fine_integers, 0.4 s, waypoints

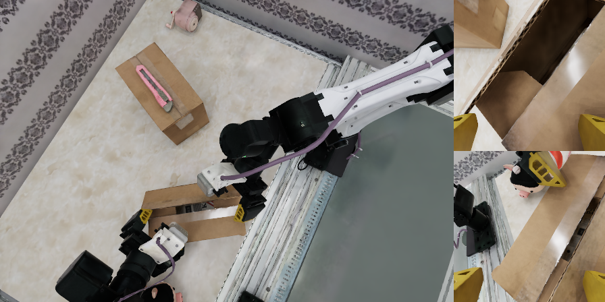R 182 12 222, 8 82 -57, 86 -35 -38, 74. L 290 125 191, 14 -65 -74, -90 23 -38, 73. Camera 171 6 767, 11 -17 -98, -89 -46 -2
18244,1213,22204,-19809,-10725,-6625,7435,28994,12461,19130,15175,-22467,9648,7331

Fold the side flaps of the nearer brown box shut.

17388,1698,18821,-19918,-10636,-6393,7354,29496,12307,17102,15579,-22678,9207,7356
